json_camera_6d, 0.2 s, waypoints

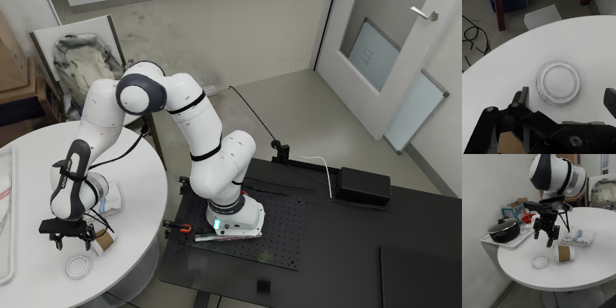R -553 338 1163, -9 92 39, -99 -5 -11, 89. Camera 1254, 1 -59 -80
{"arm": {"position": [-0.553, 0.338, 1.163], "rotation": [0.084, 0.400, -0.913, -0.992, -0.049, -0.113], "gripper": 0.089}}

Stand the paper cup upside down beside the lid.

{"arm": {"position": [-0.512, 0.304, 1.196], "rotation": [-0.192, 0.243, -0.951, -0.940, -0.324, 0.107], "gripper": 0.089}}
